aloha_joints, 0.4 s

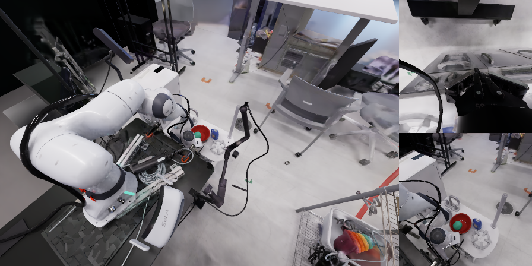R joints 14 92 -5 -81 104 169 -91, 468 13 -47, 12 12 -99, -5 99 11, 0. Camera 73 -372 1035, 45 33 -83, 60 -80 1
[0.251, 1.614, -0.093, -1.420, 1.818, 2.956, -1.595, 0.00]

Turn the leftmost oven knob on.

[0.251, 1.622, -0.082, -1.412, 1.771, 2.979, -1.535, 0.00]
